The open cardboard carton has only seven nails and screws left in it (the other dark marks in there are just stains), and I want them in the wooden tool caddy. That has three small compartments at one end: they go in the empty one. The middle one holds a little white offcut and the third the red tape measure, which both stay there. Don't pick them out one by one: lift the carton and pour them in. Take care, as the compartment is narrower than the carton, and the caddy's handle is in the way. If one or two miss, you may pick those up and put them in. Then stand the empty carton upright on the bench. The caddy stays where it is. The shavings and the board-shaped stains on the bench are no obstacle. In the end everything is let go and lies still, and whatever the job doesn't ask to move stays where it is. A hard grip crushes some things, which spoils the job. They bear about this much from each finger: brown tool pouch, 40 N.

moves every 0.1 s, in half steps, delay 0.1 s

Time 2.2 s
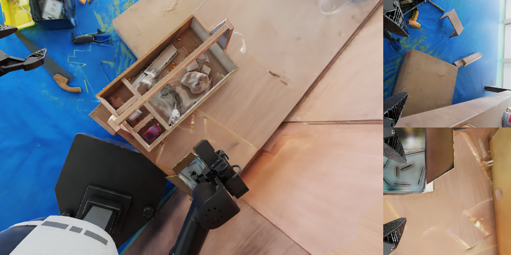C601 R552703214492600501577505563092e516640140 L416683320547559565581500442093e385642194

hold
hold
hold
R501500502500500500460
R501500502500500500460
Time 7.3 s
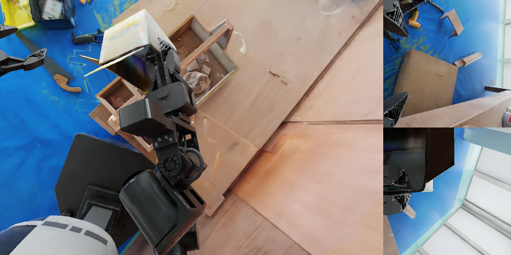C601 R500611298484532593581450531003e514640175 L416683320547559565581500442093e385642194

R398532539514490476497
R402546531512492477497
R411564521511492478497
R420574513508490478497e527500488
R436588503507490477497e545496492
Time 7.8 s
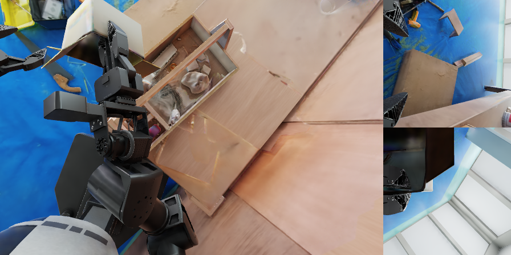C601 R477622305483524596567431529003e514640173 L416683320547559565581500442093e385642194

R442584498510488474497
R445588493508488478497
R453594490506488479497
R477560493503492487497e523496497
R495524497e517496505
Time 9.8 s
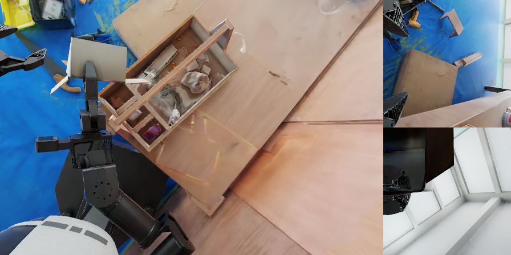C601 R462642289502472596531409473003e511642161 L416683320547559565581500442093e385642194

R467538473513504469497
R467542478510500468497
R470538483512498470497
R476532483513498471497
R483524483515496477497e502498524
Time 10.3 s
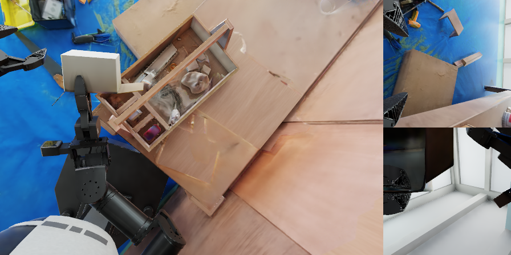C601 R455650283493460591505408460003e507642164 L416683320547559565581500442093e385642194

R486518480516494482497e505496525
R489506480517494489497
R494502479516494495497
R492496478516494495497
R495494478516494495497
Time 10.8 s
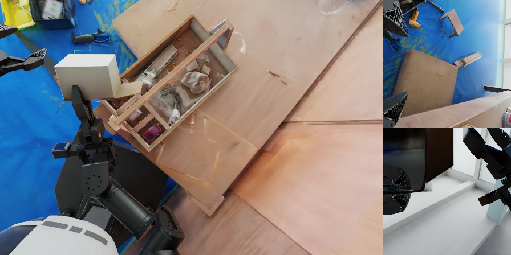C601 R453651277484447583499416446003e507642168 L416683320547559565581500442093e385642194

R491492479518494493497
R488490479518494490497
R482494478516492485497
R478498476518492480497e511496522
R479504478516492479497e509496524
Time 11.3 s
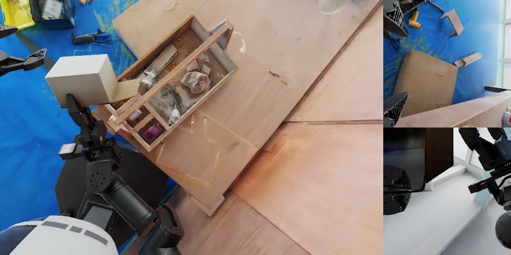C601 R449649271475437573496425434003e507642170 L416683320547559565581500442093e385642194

R476506481514490479497
R487504487508496488497
R497504497
hold
hold
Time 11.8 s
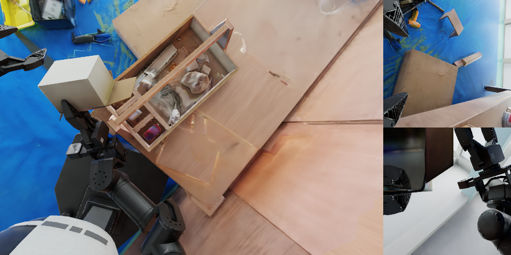C601 R446649268465434567491431428003e508641173 L416683320547559565581500442093e385642194

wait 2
R505474522488512510497
R510448546474522522497
R521430550475522526497
R533432553475522523497
R557438557476522517497
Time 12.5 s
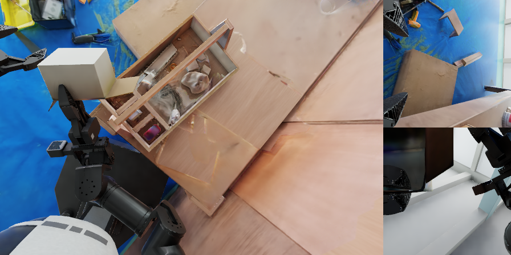C601 R451639280487447584491417445003e510641171 L416683320547559565581500442093e385642194

R568436558479518515497
R586442558479520515497
R594442555479522515497
R600448547477522519497
R607452539477522519497
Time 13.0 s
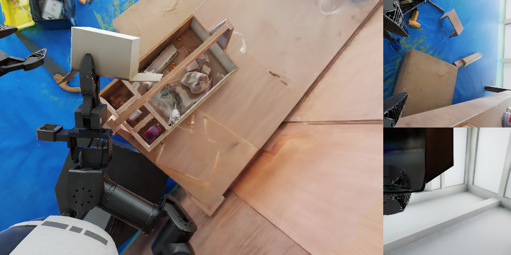C601 R473627294511469594496405469003e516640174 L416683320547559565581500442093e385642194

R611460525476522525497e534486526
R616466516476522527497
R615474504474522532497
R619480493477522535497
R617492485478522539497e507502486
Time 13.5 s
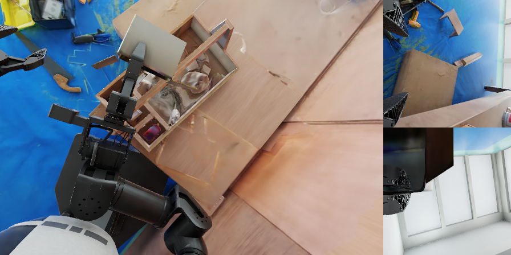C601 R503622297535500594518402493003e524637179 L416683320547559565581500442093e385642194

R620502479476522540497e499508480
R624522468474522544497
R626524462477524545497
R621534458477524542497e502504483
R618538458479522541497e494508479
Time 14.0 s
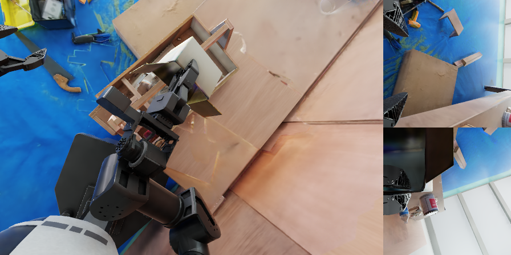C601 R533628289545537581554416508003e527636178 L416683320547559565581500442093e385642194

R618564445475524546497
R615568442476526543497
R608578440473524540497e501502492
R604586438471524537497e495504494
R596600432470526540497
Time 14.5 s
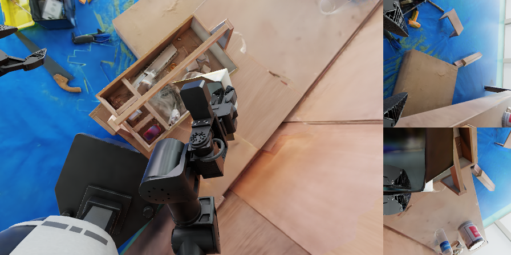C601 R560648274537572559584447512003e529637175 L416683320547559565581500442093e385642194

R592600433469524538497
R585600433469522535497
R579598435470520532497e518490509
R563600438470518532497e514490514
R553602441473520533497
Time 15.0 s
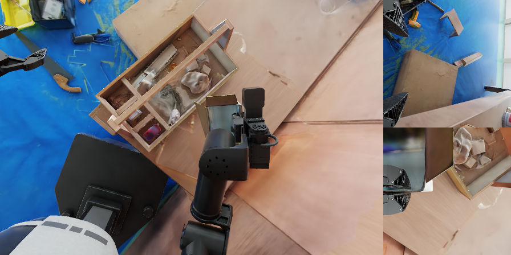C601 R577672259520593532597477506003e534635176 L416683320547559565581500442093e385642194

R544594446474518529497
R538586448476516527497
R528576459479516525497
R523568465482518520497
R513552481489516514497
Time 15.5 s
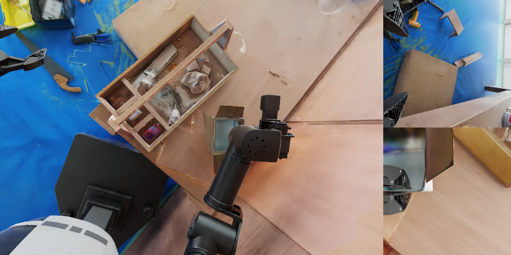C601 R586696246499600510600502493003e538630183 L416683320547559565581500442093e385642194

R505540491493516511497e516478529
R503520495498516507497e514484517
R509508492498514501497
R505504496498508501497
hold
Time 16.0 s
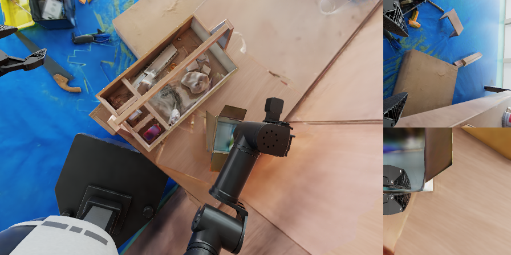C601 R588703244493600506598508479003e540626188 L416683320547559565581500442093e385642194

R499504498
R497504497
R497504497
R497504497
R497502497
R497502497
R499502498
R499502498
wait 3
R499500498500500500529
R499496498500500500529
R503482503503500500524
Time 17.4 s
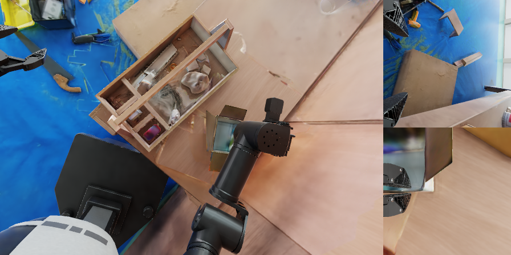C601 R588703243492600505597509479015e540626189 L416683320547559565581500442093e385642194

R509470508506500498510
R514460511506500495500
R513454515507500496500
R516448520509500495500
R521448519511500494500
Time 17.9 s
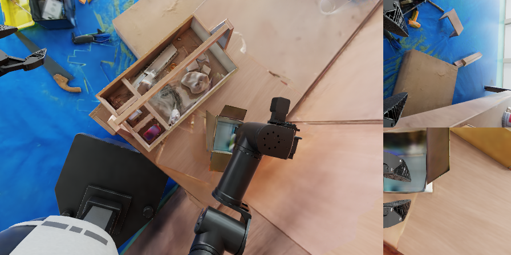C601 R589696245493599510597509479032e542626187 L416683320547559565581500442093e385642194

R518454519512500493500
R517458517511500494500
R509476511506500498500
R507488505
R504492505
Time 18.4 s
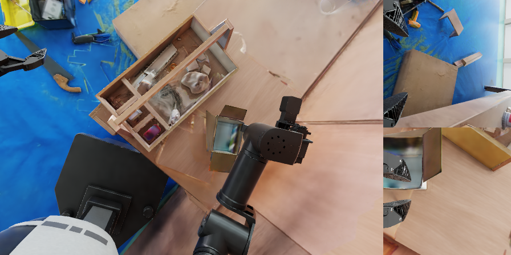C601 R592688248497599516598507480032e544626185 L416683320547559565581500442093e385642194

R504492505
R504492505
R504492505
R503494503
hold
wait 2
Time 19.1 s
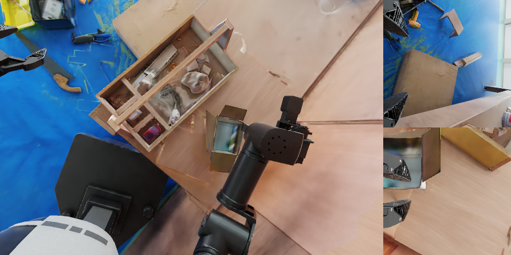C601 R592687249497599517598507480032e544626185 L416683320547559565581500442093e385642194

hold
hold
hold
hold
hold
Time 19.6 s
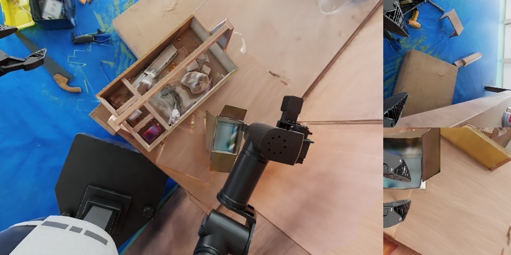C601 R592687249497598517598507480032e544626185 L416683320547559565581500442093e385642194

hold
hold
hold
hold
hold
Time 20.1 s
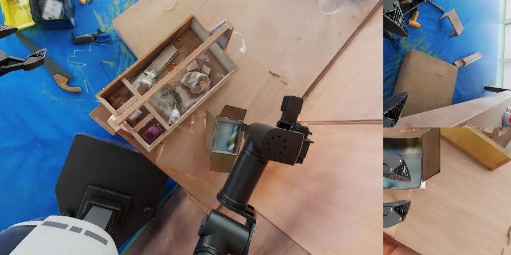C601 R592687249497598517598507480032e544626185 L416683320547559565581500442093e385642194

done
